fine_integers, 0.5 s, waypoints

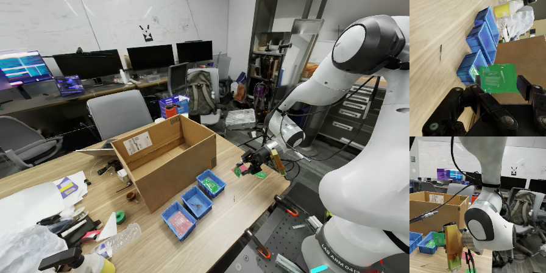R 411 -39 146, 30 87 -40, 37 28 89, 55. Camera 99 395 738, 65 -47 -59, -62 -79 -5
41079,-3879,14643,7573,24816,16998,5500

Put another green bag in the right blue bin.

43510,-1544,14902,-5798,22128,15151,1639
